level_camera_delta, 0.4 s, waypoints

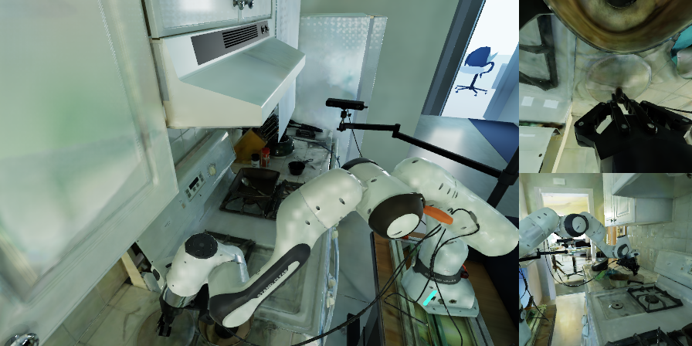R -271 748 384, -43 90 -4, 7 0 -100, 21. Camera 803, 0 54 84, 100 0 0

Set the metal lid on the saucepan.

R516407503499500501479
